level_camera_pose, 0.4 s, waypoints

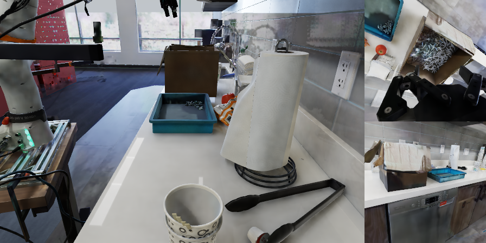R -55 -39 1288, 22 96 18, -46 -6 89, 88. Camera 380, 0 39 92, 100 0 0
R486490572522596518454494589088

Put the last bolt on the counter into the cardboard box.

done
